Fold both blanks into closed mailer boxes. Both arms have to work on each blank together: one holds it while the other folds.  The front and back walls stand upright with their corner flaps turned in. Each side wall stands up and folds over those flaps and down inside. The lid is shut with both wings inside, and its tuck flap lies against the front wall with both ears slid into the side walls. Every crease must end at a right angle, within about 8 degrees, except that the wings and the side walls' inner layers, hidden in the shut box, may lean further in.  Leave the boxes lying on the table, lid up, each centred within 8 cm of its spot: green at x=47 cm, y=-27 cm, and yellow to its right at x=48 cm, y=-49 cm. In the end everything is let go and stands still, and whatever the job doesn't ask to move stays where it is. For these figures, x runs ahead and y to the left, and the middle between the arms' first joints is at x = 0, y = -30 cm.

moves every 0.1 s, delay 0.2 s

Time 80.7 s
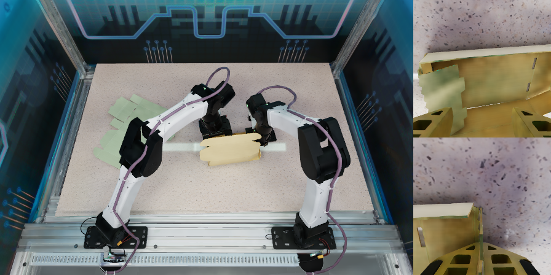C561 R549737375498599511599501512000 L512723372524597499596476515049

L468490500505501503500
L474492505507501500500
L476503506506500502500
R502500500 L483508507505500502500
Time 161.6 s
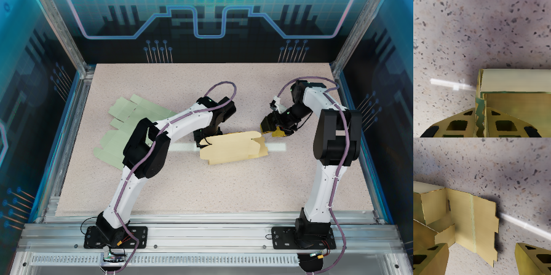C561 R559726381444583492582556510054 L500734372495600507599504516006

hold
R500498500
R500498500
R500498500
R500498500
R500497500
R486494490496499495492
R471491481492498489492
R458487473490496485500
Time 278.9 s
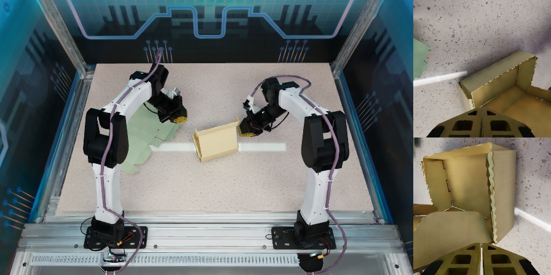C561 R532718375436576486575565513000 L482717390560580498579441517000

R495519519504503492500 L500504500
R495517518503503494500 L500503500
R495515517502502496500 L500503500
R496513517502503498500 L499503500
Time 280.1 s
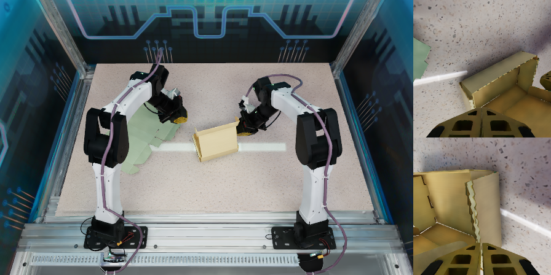C561 R530724380444582489581557513000 L482717390560580498579441517000

hold
hold
hold
hold
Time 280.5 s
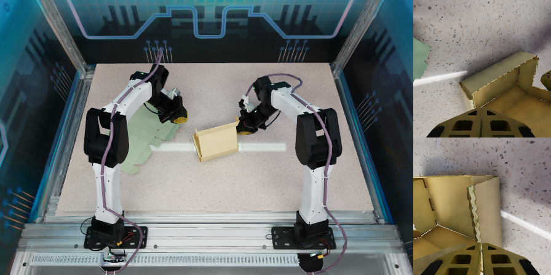C561 R530724381444582490581557513000 L482717390560580498579441517000

R510500501 L501505489490498511536
R520500503500498500500 L502510478480496522536
R528500508501498500500 L505511475475495528520
R534500510502498500500 L510508470474496531500
R545491495512498500500 L506506469479496526500
R553481479522497500500 L501506471484496521500
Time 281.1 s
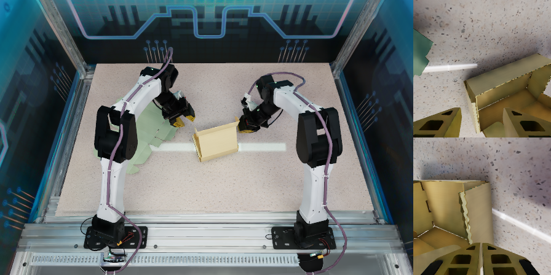C561 R535724384443582492581557514000 L486721388544589485588460525035

R535481468531496496500 L495505470486496518500
R512477476541494493500 L498504476489497516500
R491483485546492491500 L498501483493498511500
R483491488545492489500 L498499487495498508500
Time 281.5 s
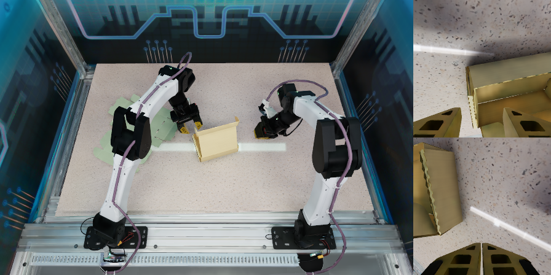C561 R548723375445584503582553520000 L488724382531592475593476529035

R486494490544494489500 L496496491496498506500
R488492493545496489500 L494496493497498505500
R488488494546498491500 L495496494497498504500
R487484494547499492500 L495496494497499504500
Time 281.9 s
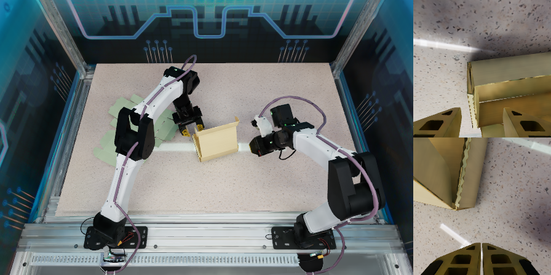C561 R541724362453583531582528549000 L489725380527592473593482530035

R472488502539502500500 L496496495498499504500
R458492510531504507500 L497497497
R448499514524504511500 L499500497
R446505511520504512500
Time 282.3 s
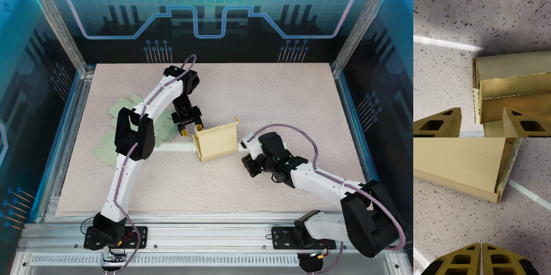C561 R533726354455573550578506562000 L488724379525593472594485532035

R467500510515505510500
R486491511511505509500
R500481513510506508500
R504485511508506506500
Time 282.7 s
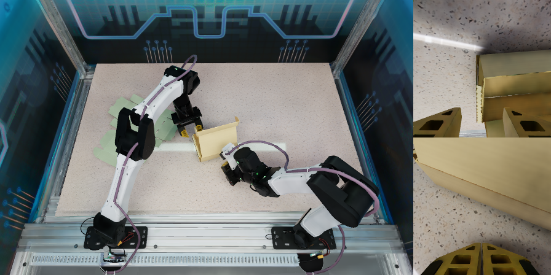C561 R517734352450567555575502566000 L488724378523593471594486532035

R506489508506505505500
R506490506505504504500
R506491505505504504500
R506492505505504503500
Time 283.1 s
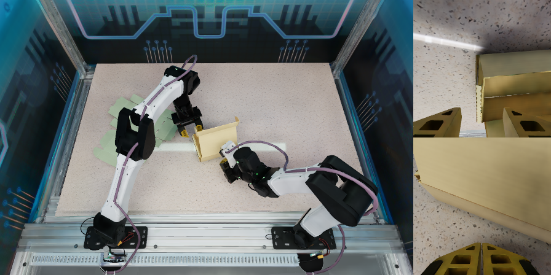C561 R516732354449563558576502564000 L488724378523593471594486532035

R505491505504503503500
R502490506504502503500
R501490505503502503500
R500495502
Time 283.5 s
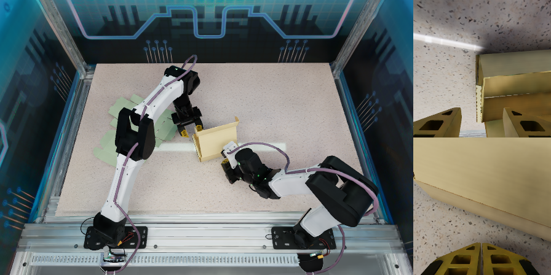C561 R518732355450561561578502563000 L488724378523593471594486532035

hold
R500502499
R500502499
R500502499
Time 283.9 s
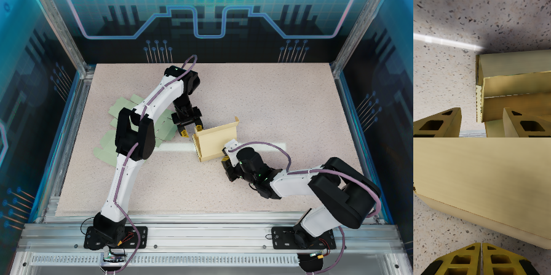C561 R518730356449559563579502561000 L488724378523593471594486532035

R500502499
R500502499
R500502499
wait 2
R500502499
L501503500
L502506499501500501500
L502509497
L502510495501500502500
L501506496
L501499500503499501500
L501498501504499501500
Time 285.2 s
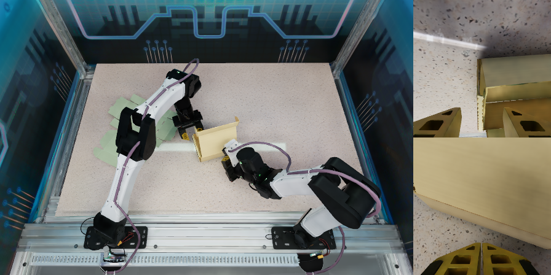C561 R518730356449559563579502561000 L488728377522593469594488531035

L500499501504499502500
L500500500503499503500
L501500500504499504500
L501502500504499504500
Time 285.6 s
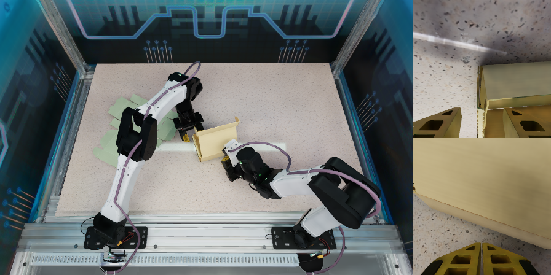C561 R518730356449559563579502561000 L488730377520593470594490532035

L500505500504499504500
L499507499504499504500
L499507500504499505500
L499502500504499503500
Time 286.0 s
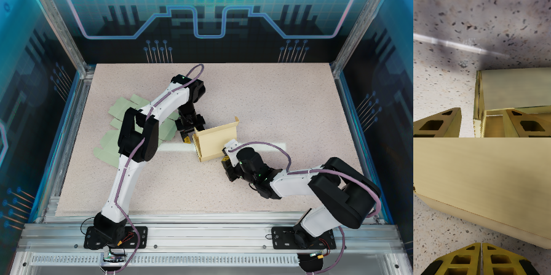C561 R518730356449559563579502561000 L489733376517594471595492532035

L500497501504500502500
L498496500502499502495
L498494501502499503495
L498494500501499504490
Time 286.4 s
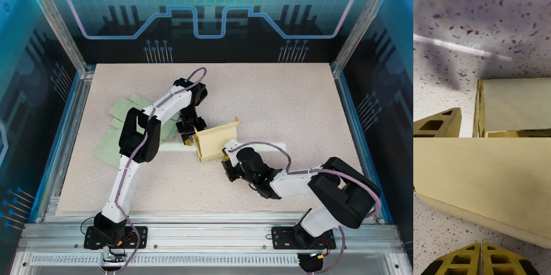C561 R518730356449559563579502561000 L489735375515595472595495532034

L498494500501500504490
L499494500500500504490
L498495499499500505490
L497497498499500504490
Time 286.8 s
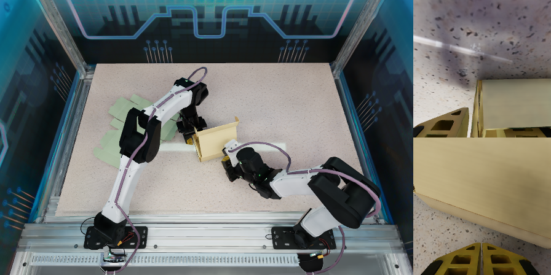C561 R518730356449559563579502561000 L490735376513596474595495532019

L496497497498499504492
L496497496499499503494
L497497497499499502495
R497501508 L499498498499500501495
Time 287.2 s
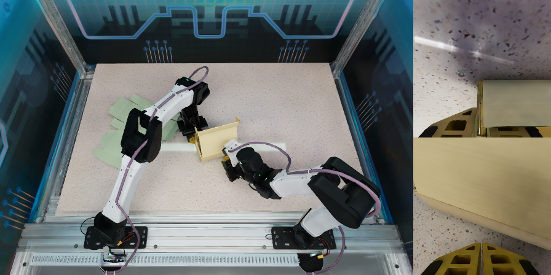C561 R518730356449559563579502561000 L489735376511596473595498532006

R493501516 L499498498500500501495
R492499518 L500498500500500500495
R489489520503500502500 L501499500500500500505
R489485518504499503500 L501498501
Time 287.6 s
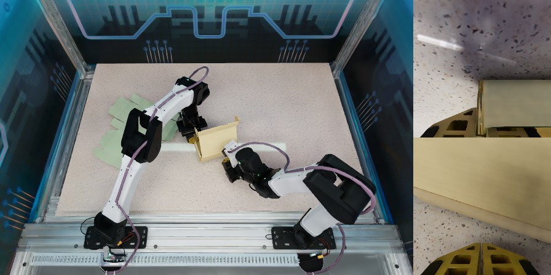C561 R518733356452562562580502561000 L489734376510596473595500532006

R489486516504499503500 L501499501
R491489513503499502500
R492488511503498502500
R492488510504498502500
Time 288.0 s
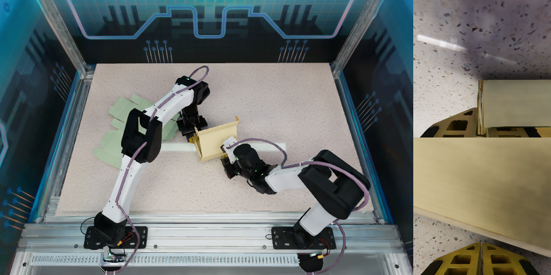C561 R517733360453562563581502559000 L489734376510596473595499532006

R492488509503498502500
R492488508503498502500
R492488508503498503500
R494491506503498502500
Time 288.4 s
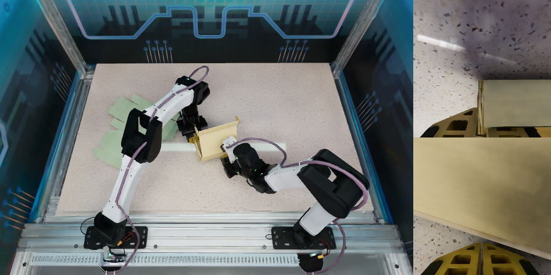C561 R517733360453562563581502559000 L489734376510596473595500532006

R496494504
R496495503
R497495503
R498496503
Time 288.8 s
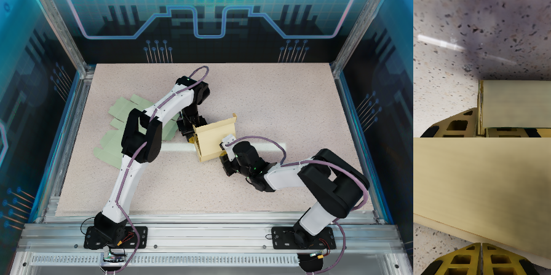C561 R516731361451560563580502560000 L489734376509596473595500532006

R498496502
R498496502
R498496502
R498496502
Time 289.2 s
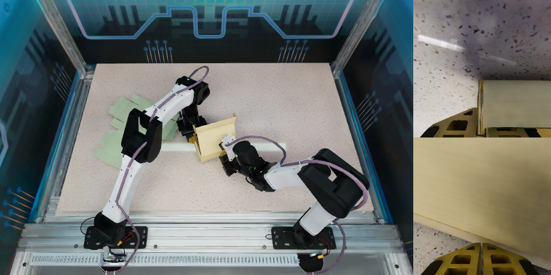C561 R516731362451560563579502561000 L489734376509596474595500532006

R498496502
R498496502
R498496502
R498496502
R499496502
R499497502
R499497502
R499497502
R499497502
R499497501
R499497501
R499498501
R499498501
R499498501
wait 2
L500500499500500500516
L500500499500500500516
R501502499 L499500499500500500510
R506512493496500496500
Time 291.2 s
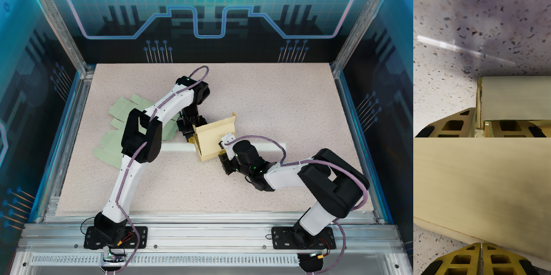C561 R514728364448555565579502561000 L489734376510596474595500532020

R508516491495500495500
R508515491495500495500
R508515491495500495500 L500498502
R507514491495500496500 L500498502
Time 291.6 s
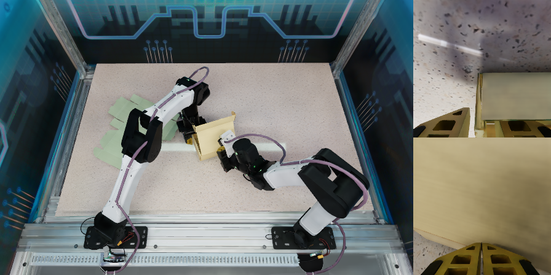C561 R513727364448554566579502561000 L489735376509596473595500532021

R506512493496500497500 L500498501
R505509494497500498500 L500498501
R503506496 L499493503501501498500
R501502498 L499488507502501497500
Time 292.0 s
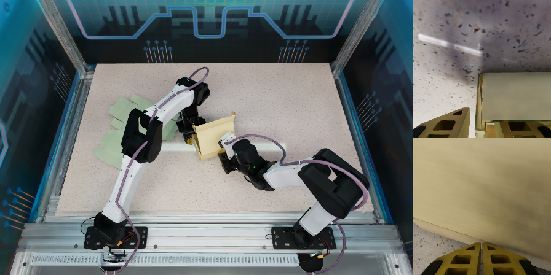C561 R515730362450558564579502561000 L488735375509596472595501532021

L499481511503501494500
L499476513504501491500
L497471516504500490500
L494467517504500489500
